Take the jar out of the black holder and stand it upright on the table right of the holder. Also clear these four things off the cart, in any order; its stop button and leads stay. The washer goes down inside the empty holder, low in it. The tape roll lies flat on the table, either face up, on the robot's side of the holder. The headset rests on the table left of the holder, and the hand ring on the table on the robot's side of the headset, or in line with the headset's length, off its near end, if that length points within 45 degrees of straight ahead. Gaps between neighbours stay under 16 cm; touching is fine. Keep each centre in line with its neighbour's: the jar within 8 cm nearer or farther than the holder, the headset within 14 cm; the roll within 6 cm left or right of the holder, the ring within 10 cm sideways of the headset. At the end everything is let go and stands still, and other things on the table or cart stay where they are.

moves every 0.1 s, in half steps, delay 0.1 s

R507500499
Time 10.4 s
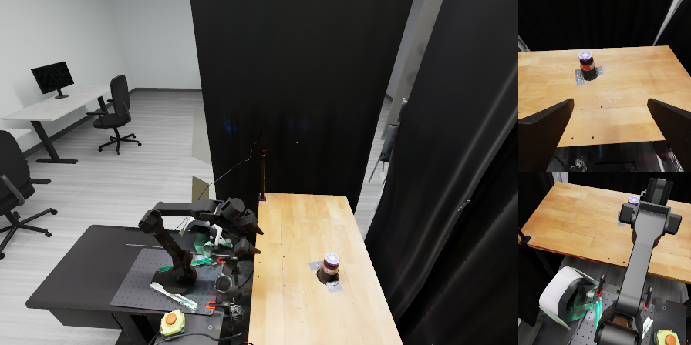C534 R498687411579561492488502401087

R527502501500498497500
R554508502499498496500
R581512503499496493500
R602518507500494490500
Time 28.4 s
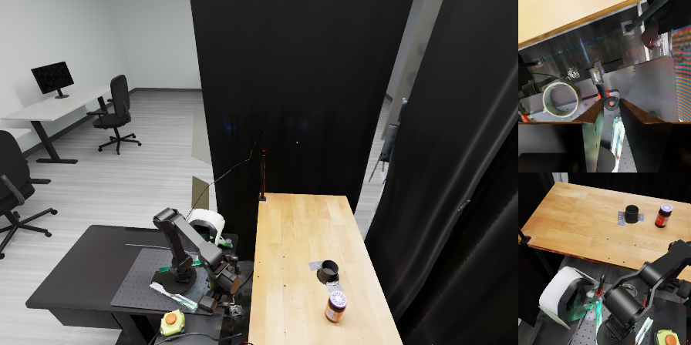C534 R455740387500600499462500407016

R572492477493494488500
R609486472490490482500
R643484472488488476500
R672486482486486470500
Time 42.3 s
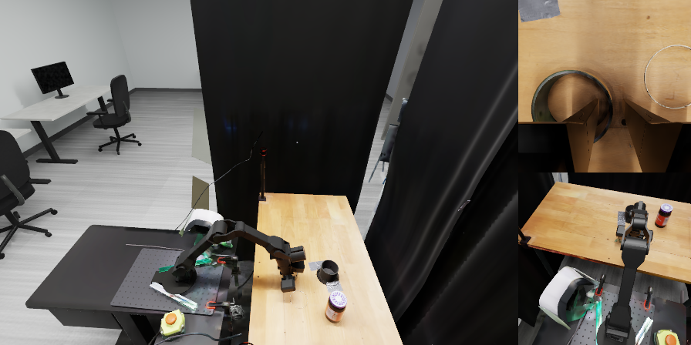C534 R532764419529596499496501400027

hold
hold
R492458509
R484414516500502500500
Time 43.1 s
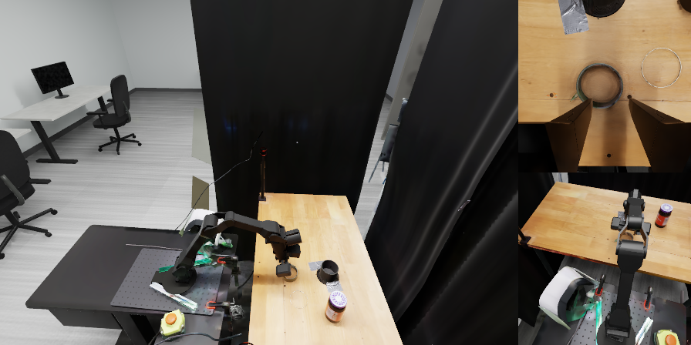C534 R526744427529596499494500400044

R448416556500506500517
R448416556502506499509
R448416556502506499517
R448414556500506500510
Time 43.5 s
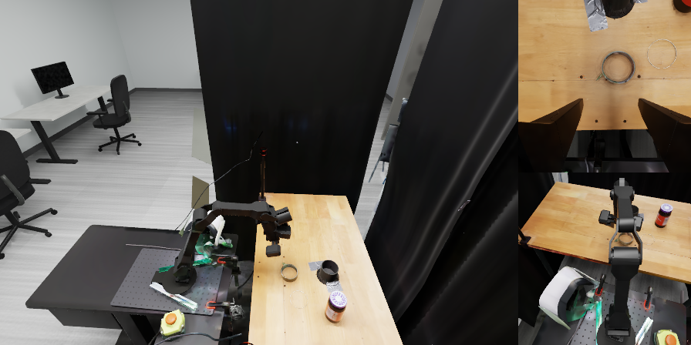C534 R516727439529596498491501400067

R448414556500506500517
R448416556501504502509
R470448533500502500506
R490482510
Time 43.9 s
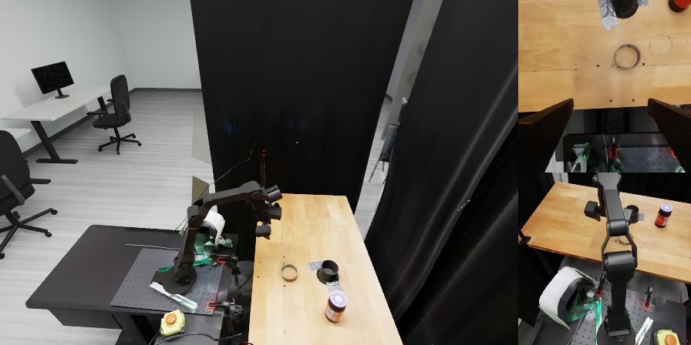C534 R506709451529596497488501401085

hold
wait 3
R497500505
R487500516501502502500
R473500533
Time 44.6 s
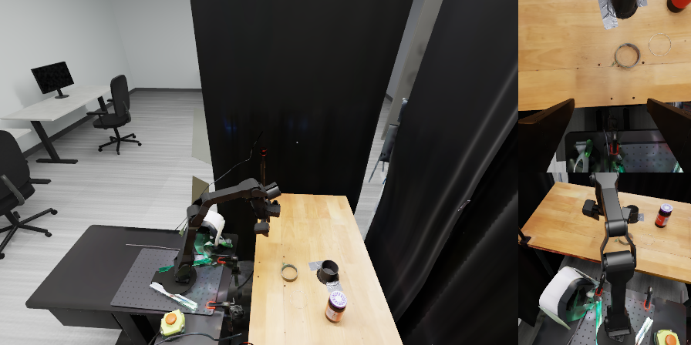C534 R505710451529596497488500401085

R457498548503504500500
R442498561503506500500
R428498567501508502500
R415498570501508502500
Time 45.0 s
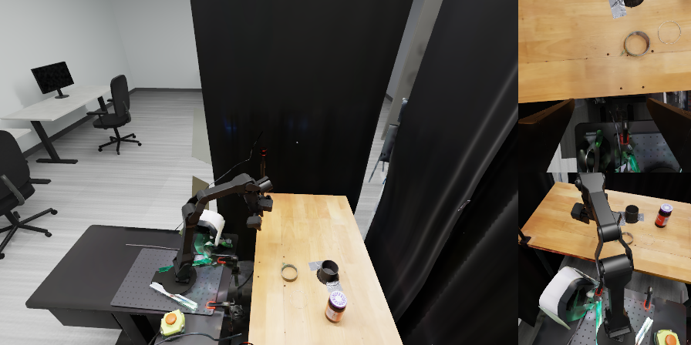C534 R494709463528596496484501401085

R405496568503508500500
R397498564504508499500
R391500556503508497500
R386500547502508496500
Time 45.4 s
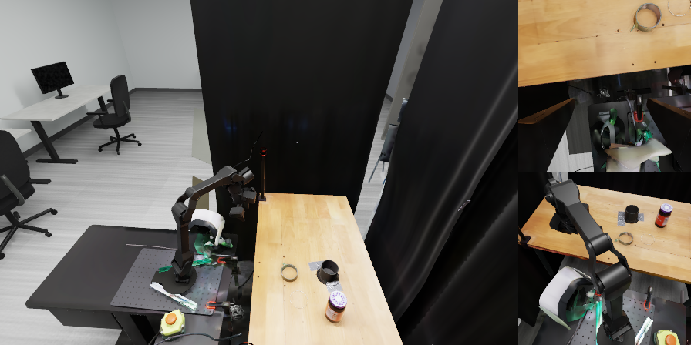C534 R477709475529596496480502402085

R386500535503508495500
R390500524506508495500
R396502516506508495500
R403504508505508493500
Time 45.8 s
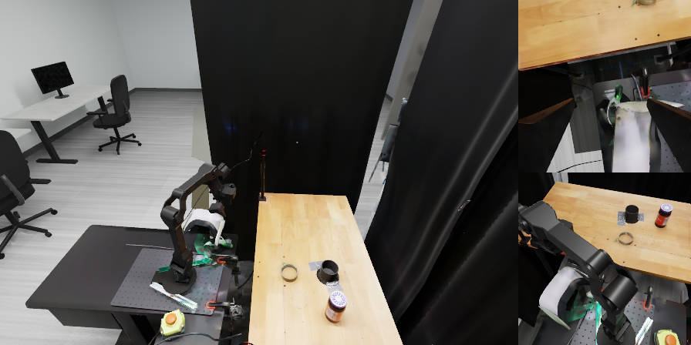C534 R451708482533594497474506404085

R411504499505506493500
R421502492508504494500
R436502488508504494500
R447502489508504494500
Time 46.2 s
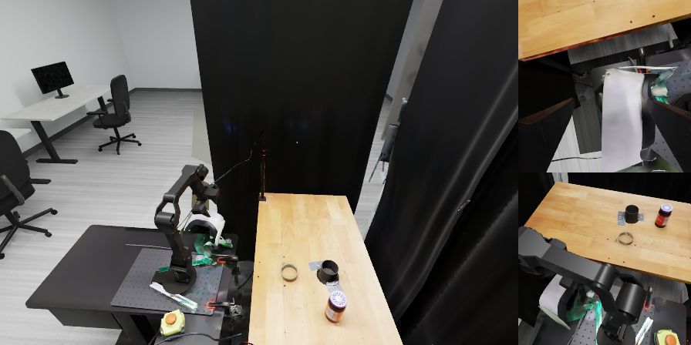C534 R437709481538593499472511405085

R459504488506504495500
R471502490
R483502496
R493500498
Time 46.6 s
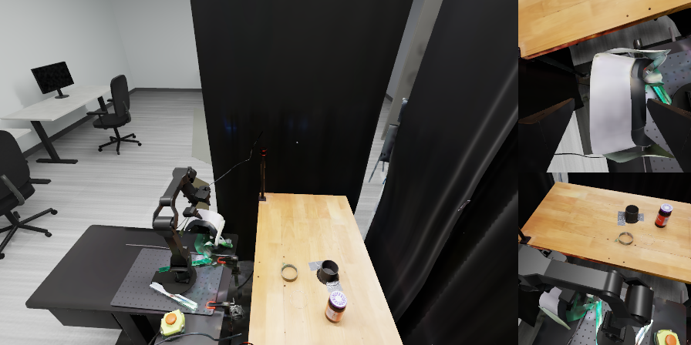C534 R429709479541591502470515406085

hold
hold
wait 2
R499512498496502501500
R497524497490502503500
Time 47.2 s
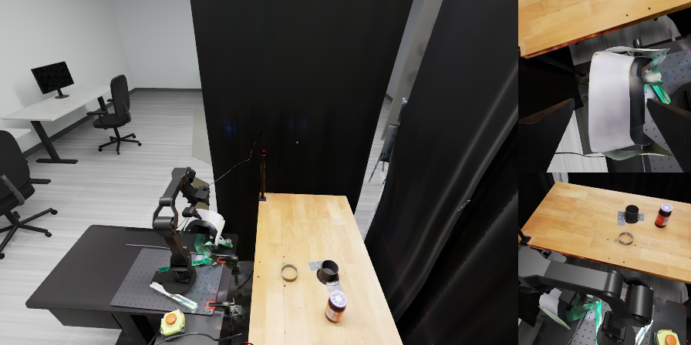C534 R429710479541591501470514406085

R496520498493502504500
R496518495491502502500
R496524493488500502500
R498520494490500500500
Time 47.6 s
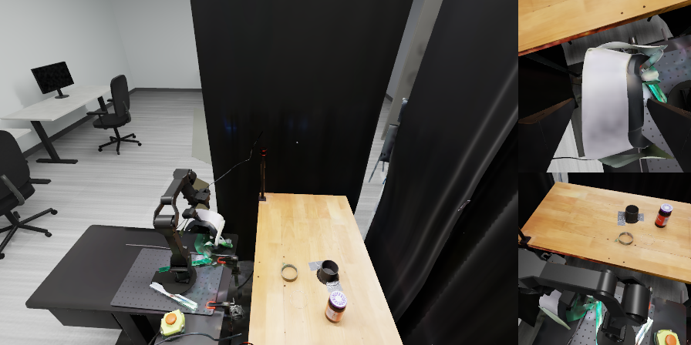C534 R428713478540592495469508405085

R498518494490500500500
R498524494488500502500
R499518496493500501500
R500518500
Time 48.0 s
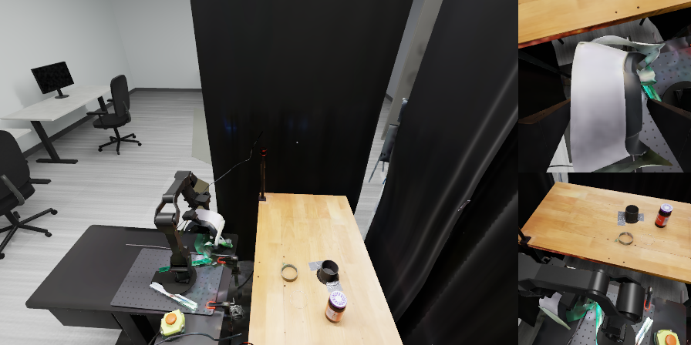C534 R428718476539591488469501405086

R498522501
R498522501
R501516502
R500510500
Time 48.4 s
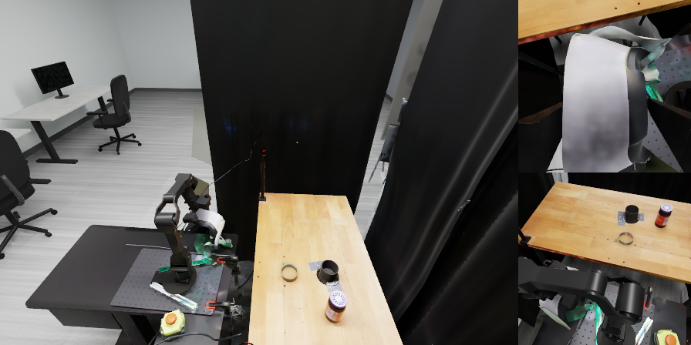C534 R428722476539591488469501405086

R498506501
R500502500500500500460
R500500500500500500460
R500500500500500500460
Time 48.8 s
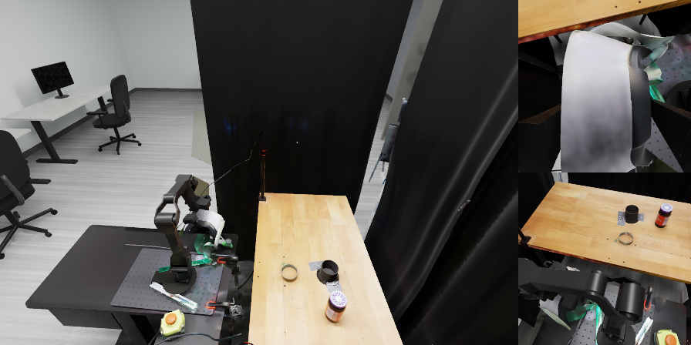C534 R428723476539591488469501405079

R498500501500500500460
R498500501500500500460
R500486500
R501474502
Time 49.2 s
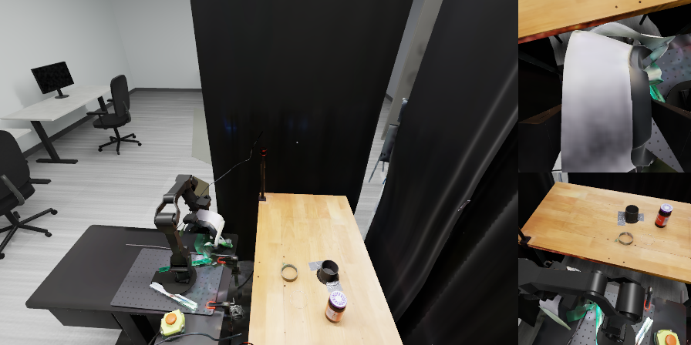C534 R428722477539591488469501405078

R504458502510500500490
R507448499517500499490
R520444489520500496490
R532446482519500495490
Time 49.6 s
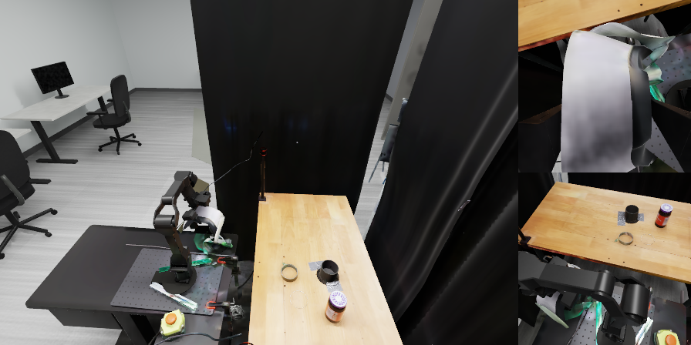C534 R429715476539592495469508405078

R524468485512500495490
R509486495
hold
hold
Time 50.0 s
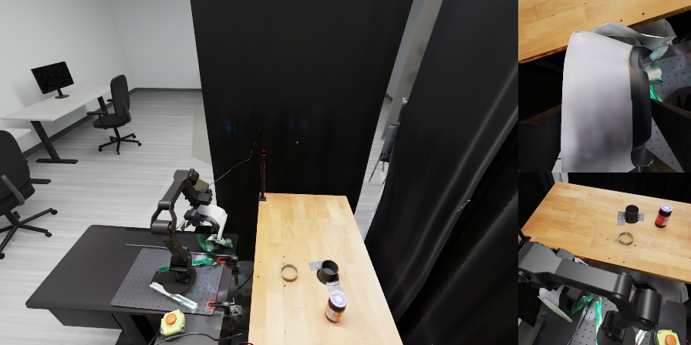C534 R432709474541591500469514406078

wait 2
R503498503
R507498512500498500490
R515500521498496501490
R524500532498492501490
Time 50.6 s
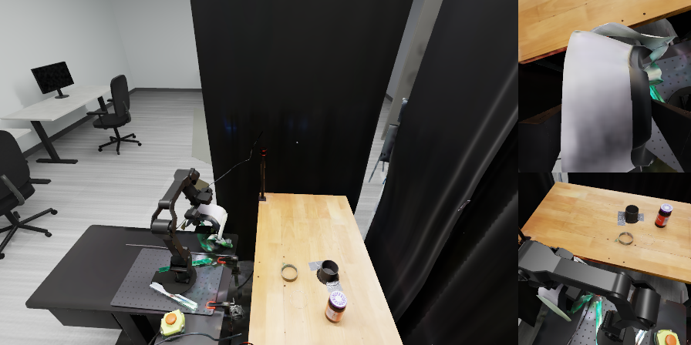C534 R433709475541591500470514406078

R533500543498490501490
R545500551498488501490
R554502556498488501490
R568504560497486500490
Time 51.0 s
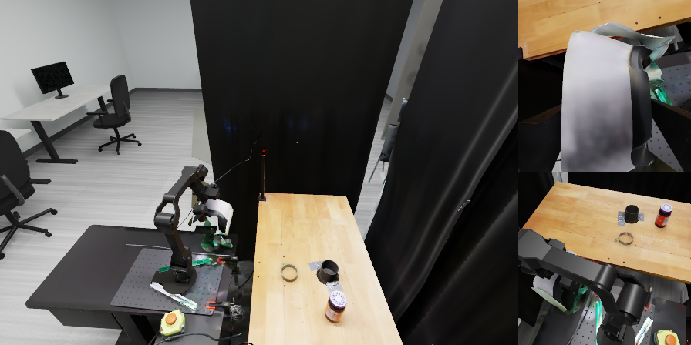C534 R442710486539592502477512403078

R583508563499484498490
R597512560497482497490
R610514557497480497490
R621516553498480494490
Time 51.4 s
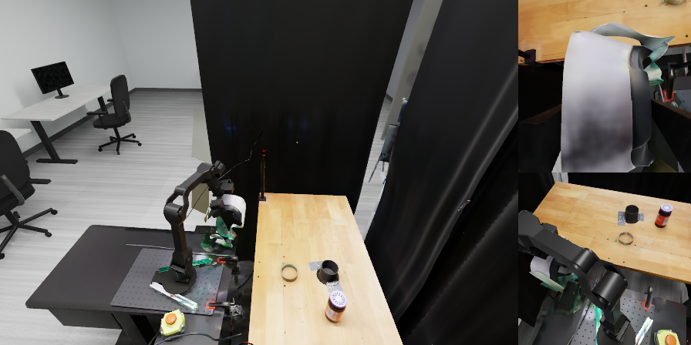C534 R457712496539592504487510401078

R632524541496480493490
R642528531495480491490
R652530517494480489490
R654532505494480487490
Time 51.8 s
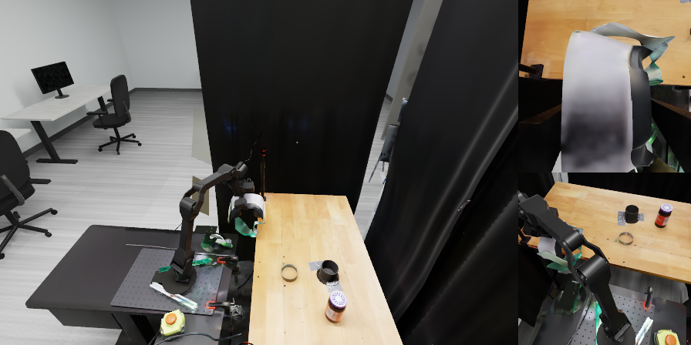C534 R484719504541591507501508400078

R656536491494480487490
R654538476491480486490
R650540465490482485490
R642540455490482485490
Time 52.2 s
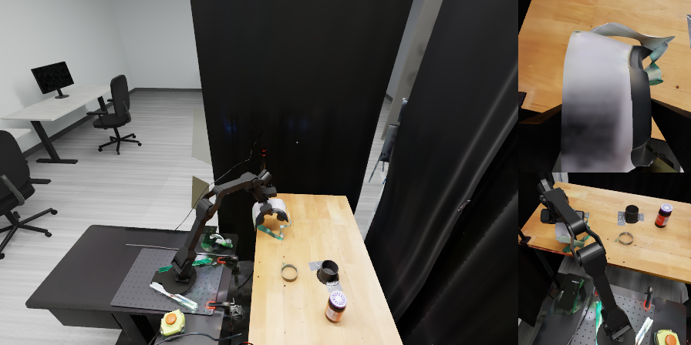C534 R515728501547588509515502401078

R632538446490484485490
R619536440489486486490
R605534439489488486490
R589530442490488488490
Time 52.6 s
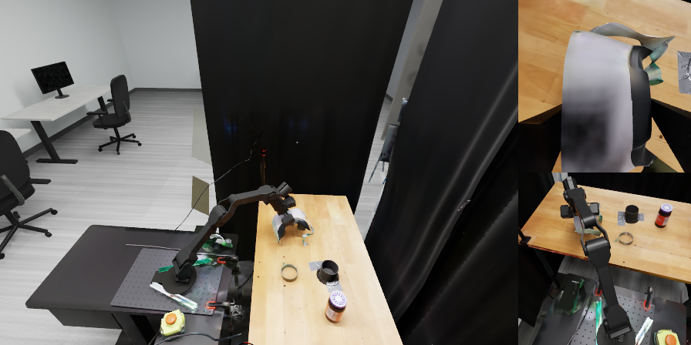C534 R540738490553584508525494403078

R573526447491490489490
R558520457492492491490
R543510467495494494490
R523504484497496497490
